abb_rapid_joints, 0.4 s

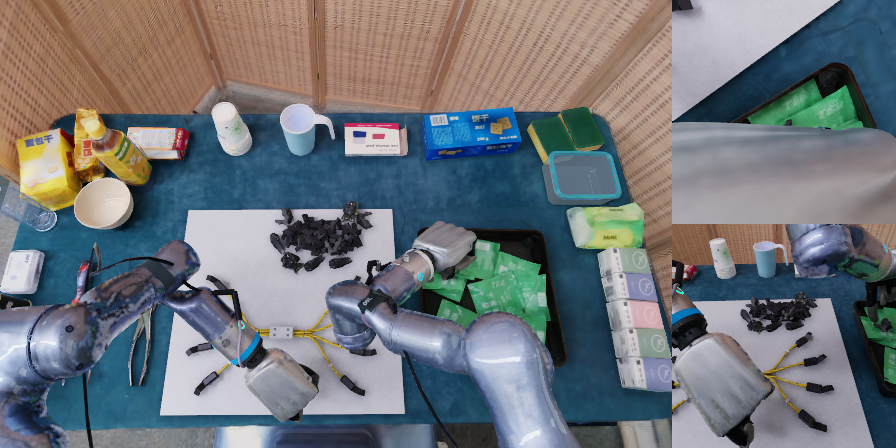R joints 84 -105 26 -61 38 94 -76, 443 -226 79, 0 0 -100, 84 -54 0, 62, tips -27 81 129, -38 134 140, -48 81 99, -53 75 77, -67 75 62. L joints -86 -94 20 -52 147 81 -5, 216 58 59, 0 0 -100, -80 -60 0, 42, tips 0 86 125, 16 123 148, 21 86 90, 34 80 75, 51 84 68. Camera 222 -29 840, 37 1 -93, 1 -100 0
T_ROB_R: MoveAbsJ [84.1,-105.0,25.5,-60.7,38.0,93.6,-76.0], vmax, fine, tool0;
T_ROB_R: g_MoveTo 61.8;
T_ROB_R: Set_thumb [-26.9,80.6,129.2];
T_ROB_R: Set_index [-38.3,134.2,140.3];
T_ROB_R: Set_middle [-48.0,80.8,98.7];
T_ROB_R: Set_ring [-53.2,75.3,77.3];
T_ROB_R: Set_little [-67.2,75.3,62.1];
T_ROB_L: MoveAbsJ [-85.9,-94.0,20.1,-51.7,146.6,80.7,-4.8], vmax, fine, tool0;
T_ROB_L: g_MoveTo 41.8;
T_ROB_L: Set_thumb [-0.3,86.3,125.3];
T_ROB_L: Set_index [15.6,123.0,147.6];
T_ROB_L: Set_middle [21.0,85.7,90.0];
T_ROB_L: Set_ring [34.0,79.6,75.2];
T_ROB_L: Set_little [50.9,83.6,68.4];

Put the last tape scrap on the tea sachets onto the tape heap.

T_ROB_R: MoveAbsJ [84.3,-105.9,26.4,-57.6,39.1,94.0,-76.4], vmax, fine, tool0;
T_ROB_R: g_MoveTo 61.5;
T_ROB_R: Set_thumb [-26.8,81.0,128.8];
T_ROB_R: Set_index [-38.3,133.7,140.2];
T_ROB_L: g_MoveTo 31.8;
T_ROB_L: Set_thumb [-0.3,86.0,125.6];
T_ROB_L: Set_index [15.6,123.9,147.8];
